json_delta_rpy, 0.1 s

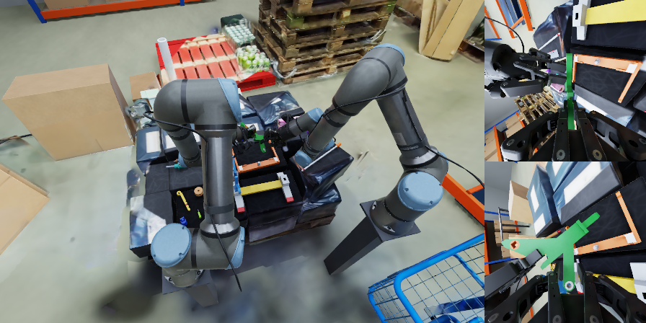R 516 -40 220, 24 67 -70, -21 -67 -71, 41. L 558 19 255, 45 -60 -66, -1 74 -68, 13. Camera -264 245 1146, 59 -12 -79, -22 -98 -1

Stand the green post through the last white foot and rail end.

{"right": {"position": {"x": -1.5, "y": -4.9, "z": 5.2}}, "left": {"grip": 0.00}}
